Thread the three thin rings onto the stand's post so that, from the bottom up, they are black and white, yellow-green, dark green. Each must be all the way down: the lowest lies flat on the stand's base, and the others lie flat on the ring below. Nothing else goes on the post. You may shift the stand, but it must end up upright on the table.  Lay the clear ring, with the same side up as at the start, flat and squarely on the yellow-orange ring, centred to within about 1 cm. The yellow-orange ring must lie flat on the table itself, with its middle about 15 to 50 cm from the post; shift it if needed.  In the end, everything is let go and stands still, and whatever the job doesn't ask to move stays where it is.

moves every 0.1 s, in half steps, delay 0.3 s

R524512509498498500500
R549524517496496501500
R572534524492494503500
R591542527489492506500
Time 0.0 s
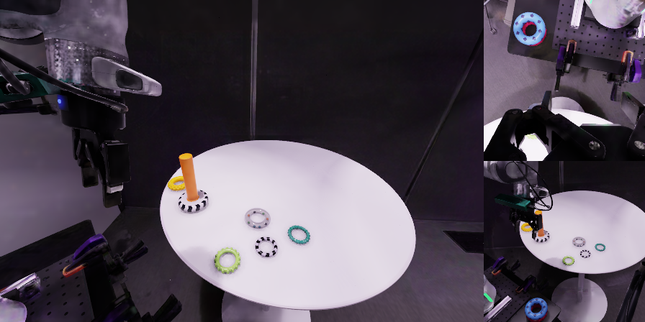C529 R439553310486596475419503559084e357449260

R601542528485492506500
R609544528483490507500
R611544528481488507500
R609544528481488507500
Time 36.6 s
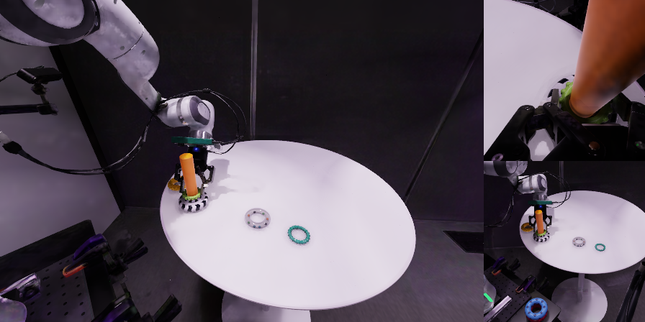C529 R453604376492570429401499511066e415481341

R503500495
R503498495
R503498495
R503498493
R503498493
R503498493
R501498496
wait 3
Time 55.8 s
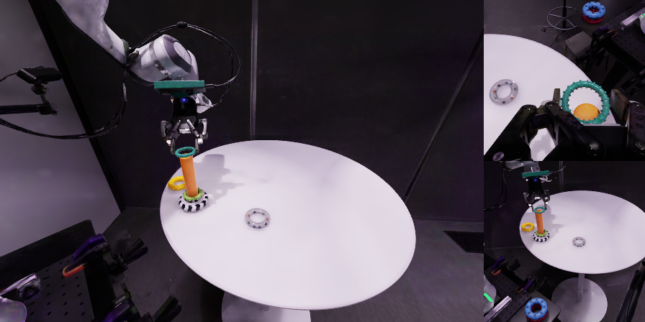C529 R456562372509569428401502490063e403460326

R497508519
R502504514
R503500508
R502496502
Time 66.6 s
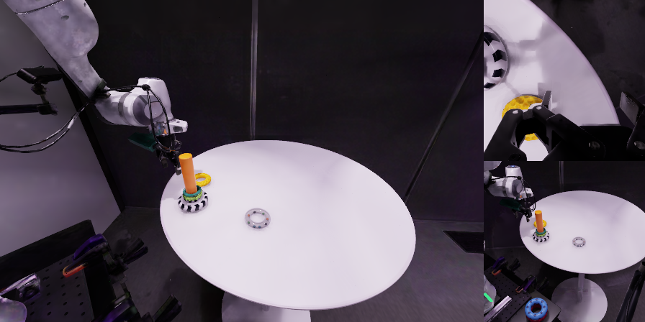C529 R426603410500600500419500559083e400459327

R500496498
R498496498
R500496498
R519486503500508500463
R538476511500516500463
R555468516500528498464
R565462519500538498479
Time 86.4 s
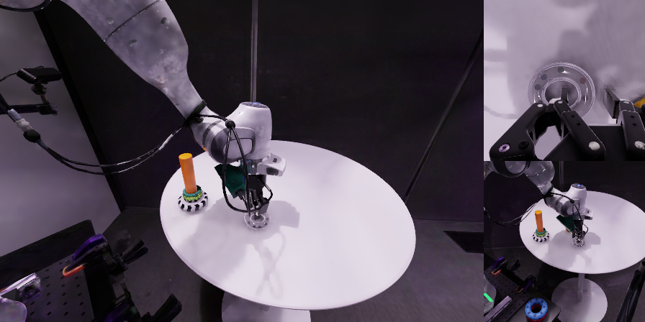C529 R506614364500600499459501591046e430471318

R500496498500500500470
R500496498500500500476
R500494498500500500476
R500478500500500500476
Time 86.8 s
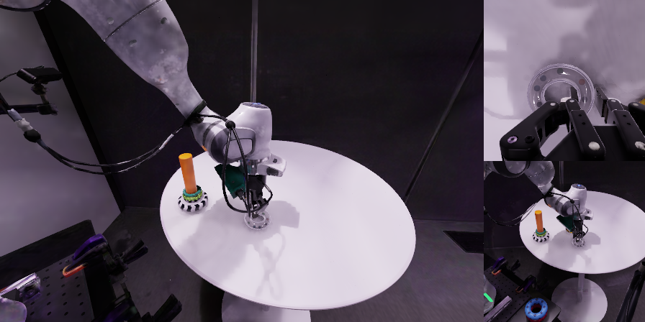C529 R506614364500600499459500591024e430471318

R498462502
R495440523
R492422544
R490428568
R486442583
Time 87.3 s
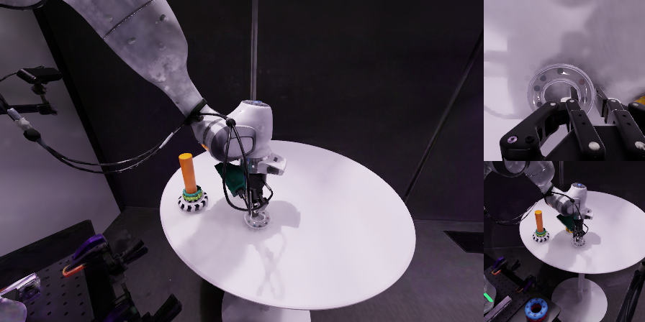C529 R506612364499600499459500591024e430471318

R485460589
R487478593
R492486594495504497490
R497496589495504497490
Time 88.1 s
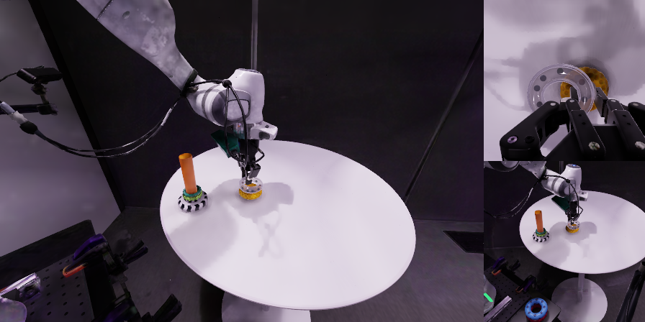C529 R501596388498600502457497590024e424468321

R514538526493504495490
R514538516493504495490
R514538510493504495490
R513536508495504495490
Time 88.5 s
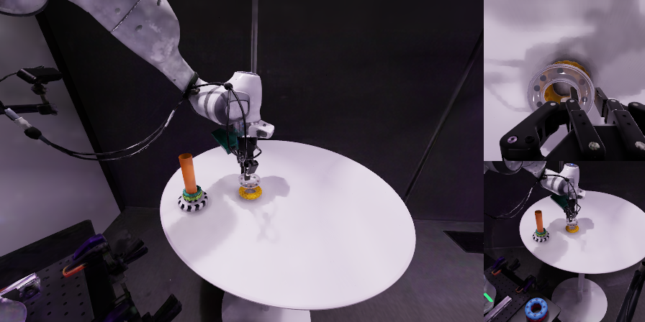C529 R500599396498600502458497591024e425472325

R514534510495502495490
R514532510495502495490
R514532512497502492490
R512530512497502492490
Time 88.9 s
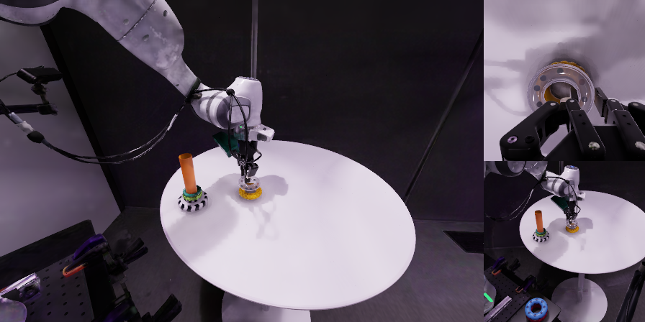C529 R500603396497600501458498591024e427475327

R514526512497502492490
R514520512497504492490
R516518512497504492490
R516516512497504492490
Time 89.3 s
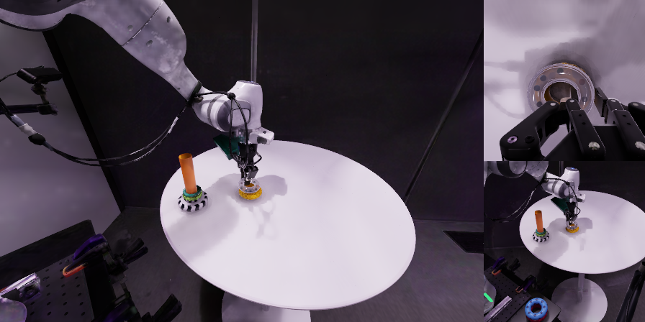C529 R500605396496600500458498591024e427476328

R514516510497502492490
R513514508497502492490
R512512502497500492490
R510506499
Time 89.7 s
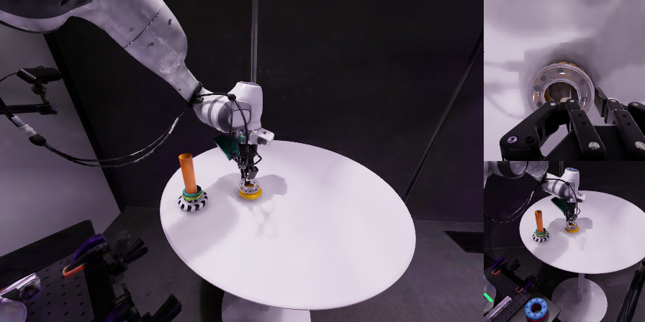C529 R500606397496600501459498591024e428477328

R507500495
R505496495
R501494496
R499496496
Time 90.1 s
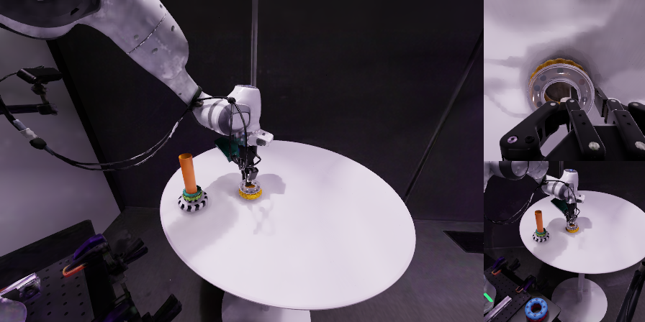C529 R501608399499600500459500591024e428479330

R497496496
R496498499
R496498499
R496498499
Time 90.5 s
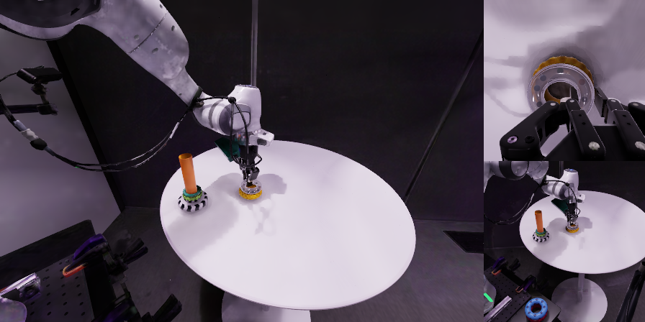C529 R502608398500600499459501591024e428479330

R495498497
R497498496
R497498496
R497498496
R497496496500500500523
R497496496500500500523
R497496496500500500523
R497496496500500500515
R495482497
R495466497
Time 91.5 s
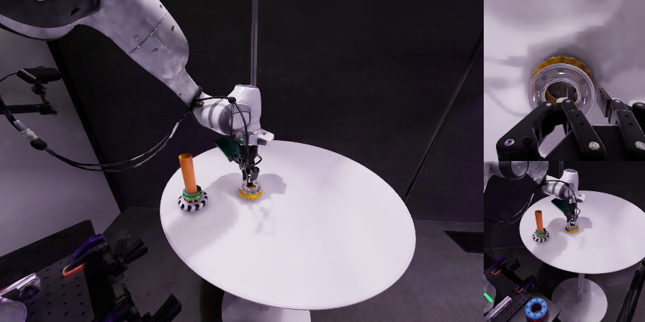C529 R502608398500600499459501591037e428479330

R495434497
R493410495
R491390493
R491380491
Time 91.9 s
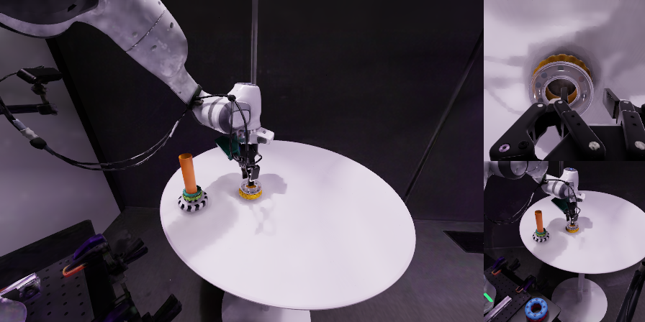C529 R503605399501600500459500591046e427478329

R489414492
R489454492
R489490494
R491510493
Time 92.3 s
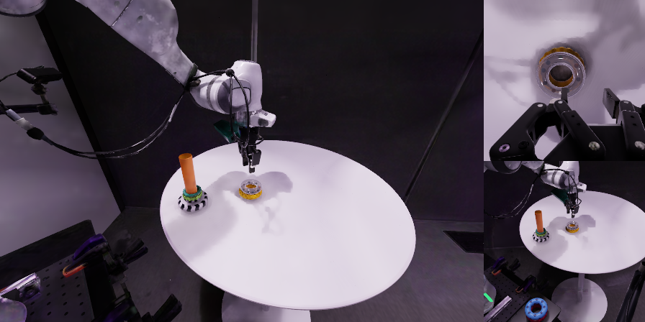C529 R503590399501600501459500591046e424471326

R495512497
R500506502
R505500505
R507500505
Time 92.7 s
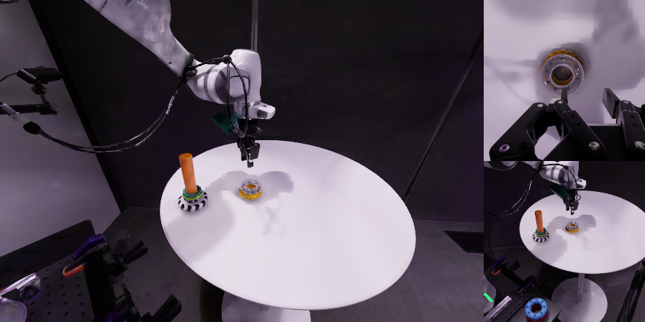C529 R502586398500600500459500591046e422468324

R507500505
R507500505
R505500505
R505500505
R505502505
R503502504
R503502504
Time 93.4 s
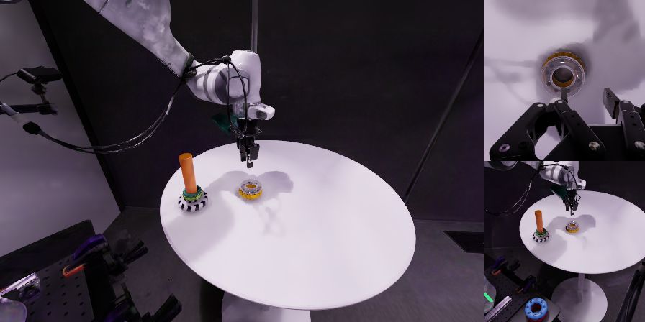C529 R501586397500600499459501591046e422468324

hold
hold
hold
hold
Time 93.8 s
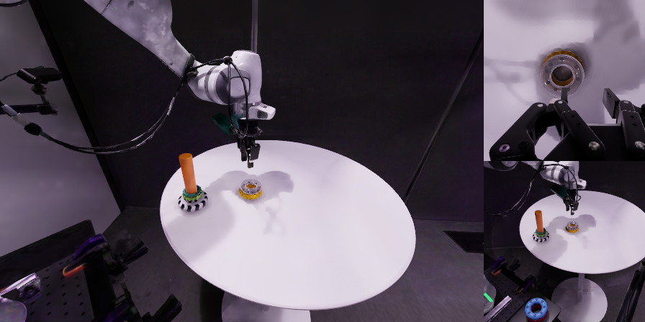C529 R502586398500600499459501591046e422469324

hold
hold
hold
hold
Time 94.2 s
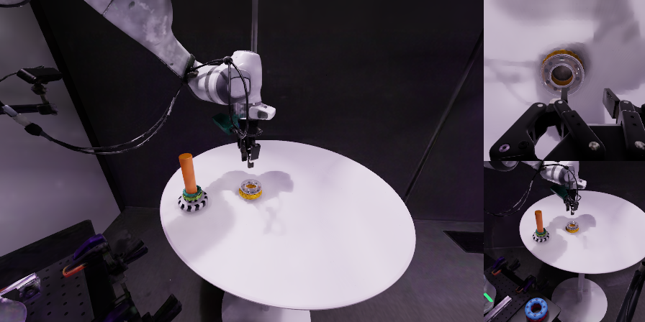C529 R502586398500600499459501591046e422469324

hold
hold
hold
hold
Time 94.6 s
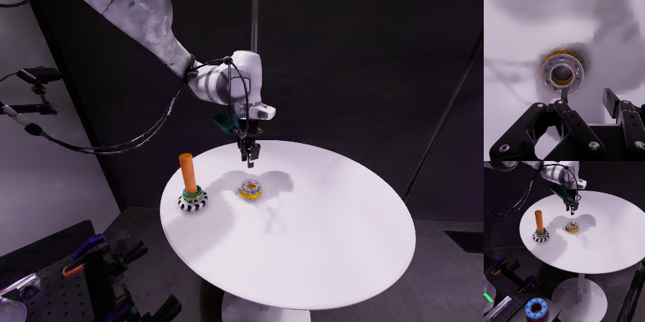C529 R502586398500600499459501591046e422469324

hold
hold
hold
hold
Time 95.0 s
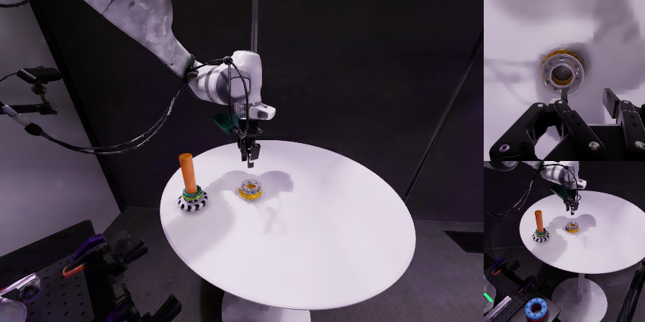C529 R502586398500600499459501591046e422469324

done
